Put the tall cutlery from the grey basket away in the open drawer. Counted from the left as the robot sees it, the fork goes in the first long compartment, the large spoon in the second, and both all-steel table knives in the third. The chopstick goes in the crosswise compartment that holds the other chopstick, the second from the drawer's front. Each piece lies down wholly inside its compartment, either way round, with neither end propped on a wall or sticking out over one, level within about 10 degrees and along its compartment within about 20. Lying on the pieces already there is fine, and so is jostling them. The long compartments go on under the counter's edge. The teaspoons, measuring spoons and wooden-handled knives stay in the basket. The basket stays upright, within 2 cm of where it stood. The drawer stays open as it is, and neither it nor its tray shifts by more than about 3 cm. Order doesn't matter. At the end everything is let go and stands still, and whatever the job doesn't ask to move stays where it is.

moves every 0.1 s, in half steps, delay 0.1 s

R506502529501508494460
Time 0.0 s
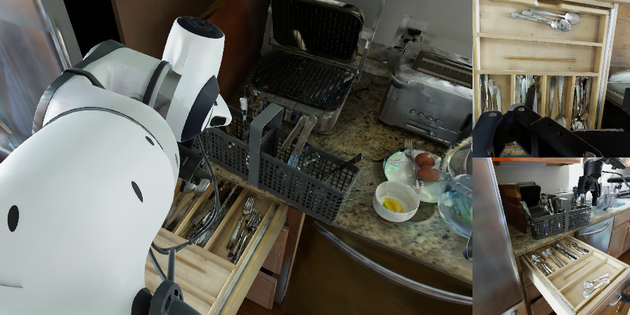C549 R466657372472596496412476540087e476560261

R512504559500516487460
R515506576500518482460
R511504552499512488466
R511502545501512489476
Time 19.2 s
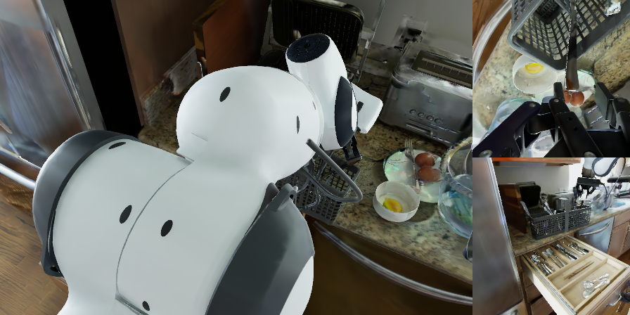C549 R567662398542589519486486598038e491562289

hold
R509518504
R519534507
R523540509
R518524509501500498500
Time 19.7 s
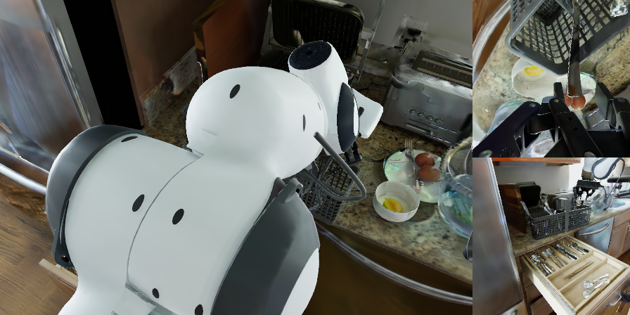C549 R570668399541589519486486598038e492563291

R511514505
R510514503
R509516504
R509514504
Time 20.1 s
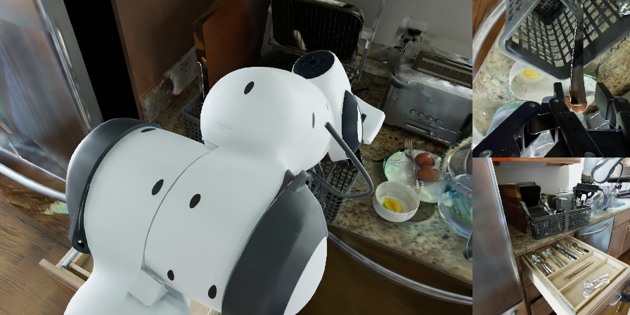C549 R572671400542589519486485598038e494565294

R507508503
R507510503
R507510503
R507508503
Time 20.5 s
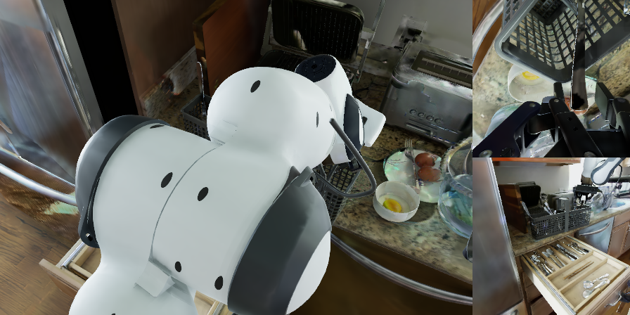C549 R573673401542589519486486598037e495565296

R505504503503500499463
R504502502503500499463
R503502499500500500467
R503500499500500500477
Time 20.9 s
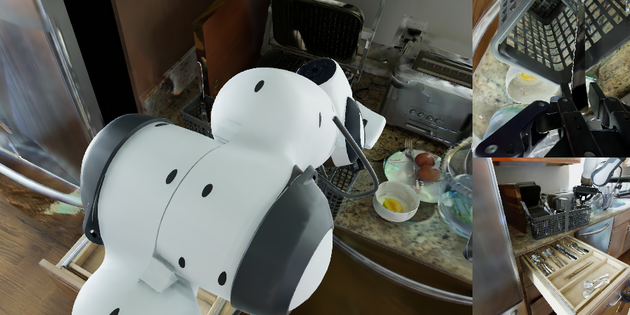C549 R573674401542588520486485598020e495566297

R502500501500500500481
R502500501500500500481
R511462501500500500481
R520426501
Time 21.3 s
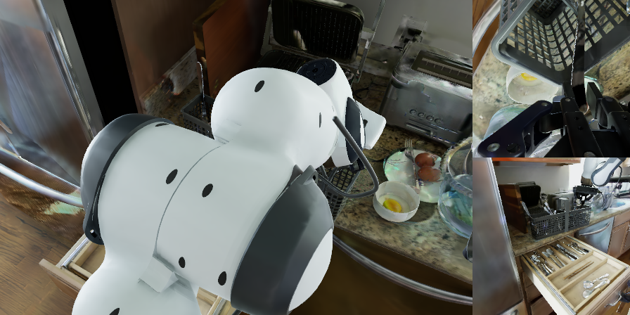C549 R574672401542588520486484598020e495565295

R518398495
R505404494
R498404495
R497396492
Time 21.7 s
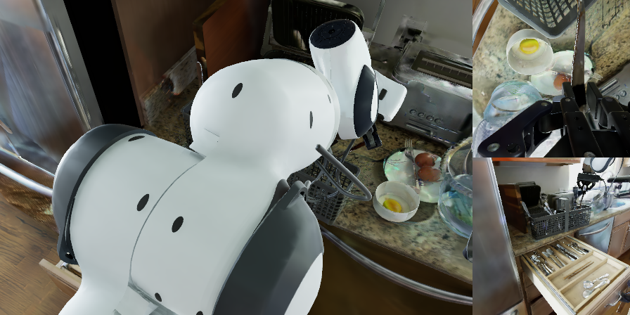C549 R577651401543588520486484598020e491563289

R494390490
R493392492
R493442497
R496488498
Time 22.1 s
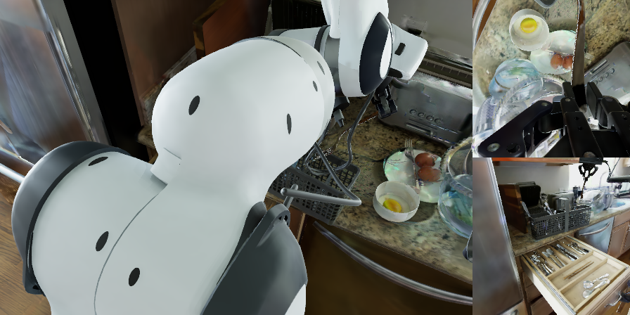C549 R576629399543588520487484598020e488561284

R500514500
hold
R498496499
hold
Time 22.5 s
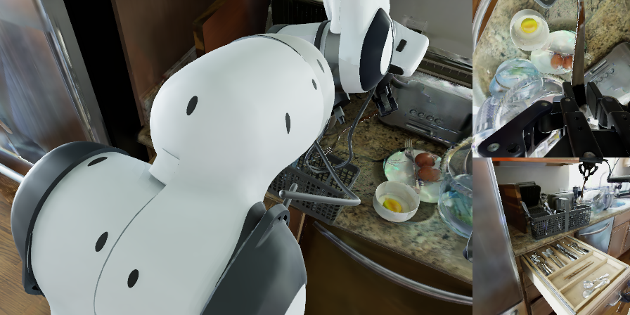C549 R577631399542588520486484598020e488561283

hold
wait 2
R473502487496494498490
R447506472495486496490
R431506463494482495490
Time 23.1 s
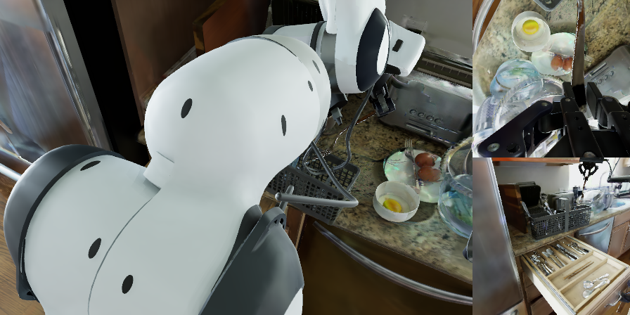C549 R571632397542588520481487597020e486560280

R458504473497488496490
R462506482497488496490
R449510482494482495490
R432510472492480494490
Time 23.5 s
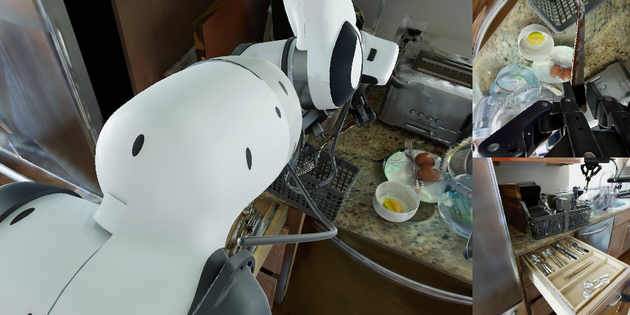C549 R560633392543588521470492595020e481559272

R459502480495488496490
R463510489494484495490
R449518495489474495490
R445516494491480496490
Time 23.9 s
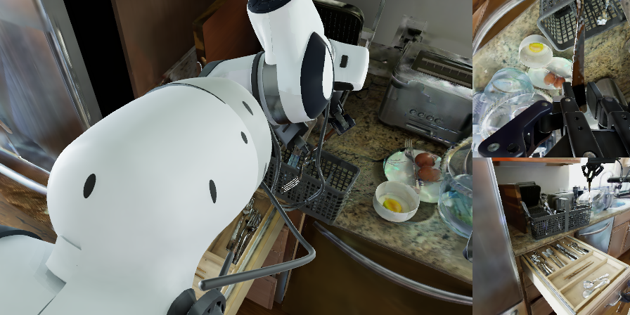C549 R549636389543588522456499590020e477559265

R452512495490478493490
R449520500485470490490
R457518502491482496490
R463512502491482496490
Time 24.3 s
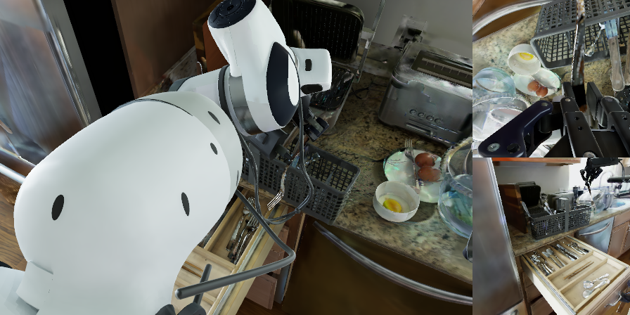C549 R538639388544587522442508581020e476560262

R456516508486470493490
R437528512484466492490
R443526513482468491490
R449524513482468491490
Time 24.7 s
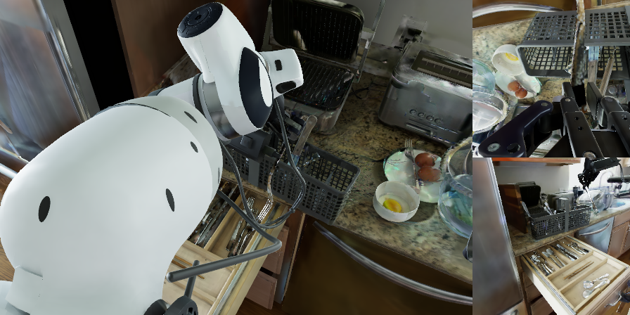C549 R527643390544587522425522563020e475560262

R446526516482468491490
R444526515484468492490
R445526513484468492490
R445526513482468491490
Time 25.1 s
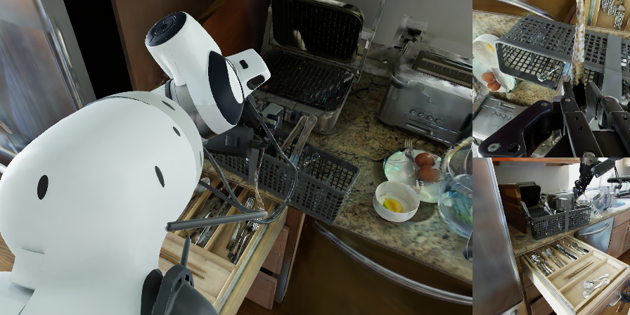C549 R514649393544587521414533539020e476559264

R447526514482468491490
R447526514484468492490
R449524513484466492490
R451528510484466492490
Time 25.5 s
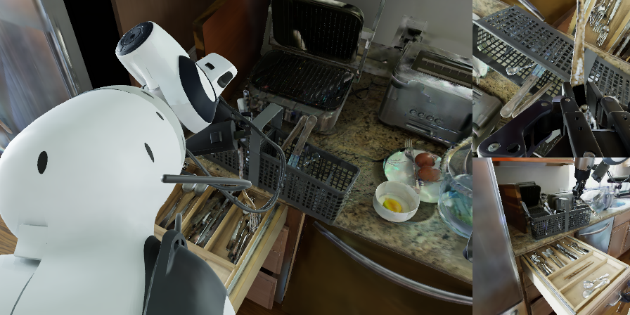C549 R502655395544587521410543511020e476559268

R453528511484468492490
R454528509484466492490
R453528511484466492490
R455530510486466493490
